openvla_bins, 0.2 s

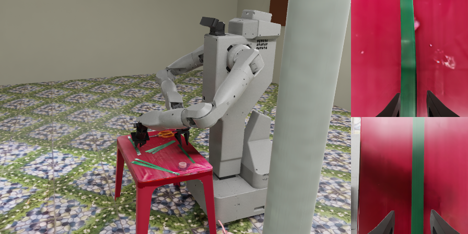R 52 163 1958, 22 97 -8, -94 19 -28, 35. L -228 175 1976, -22 70 68, 94 -4 35, 26. Camera 870, 0 -94 -34

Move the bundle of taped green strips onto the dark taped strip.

128 128 128 128 128 128 98 137 118 112 128 121 126 78
